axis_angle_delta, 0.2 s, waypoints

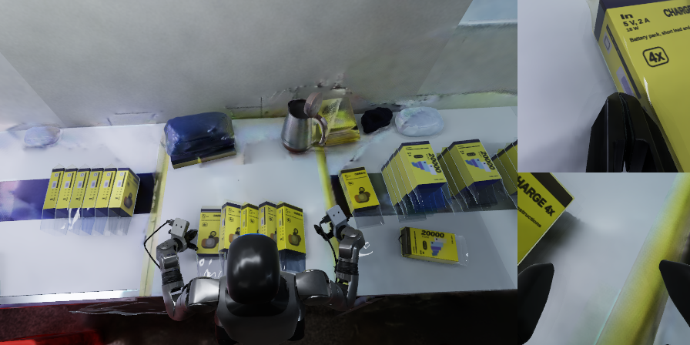R 265 -258 59, 67 38 -64, 48 -88 -1, 82. L 263 225 31, 62 -45 -64, -44 -88 19, 0. Camera -132 -6 1145, 49 -2 -87, -6 -100 -2

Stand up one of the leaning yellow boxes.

right position: -0.1 0.0 -1.2; rotation: -0.01 0.92 -0.40 0.6
left position: -0.3 -2.8 -0.7; rotation: 0.24 -0.24 -0.94 2.7
